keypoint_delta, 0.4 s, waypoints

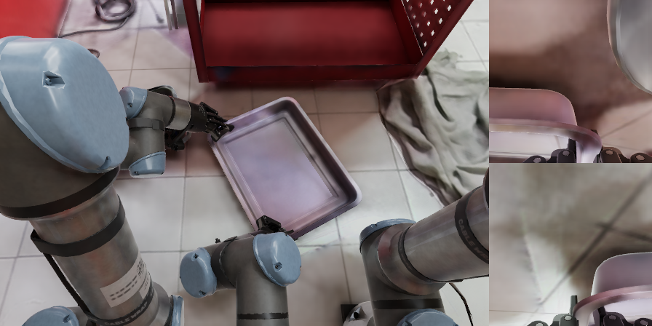R 117 735 159, 62 71 35, -44 -5 89, 18. L -44 735 481, 65 71 28, -45 6 89, 17. Camera 767, 0 90 44, 100 -1 0

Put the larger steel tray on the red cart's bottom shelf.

R501441506490500522502501492 L485442498503498491490500523
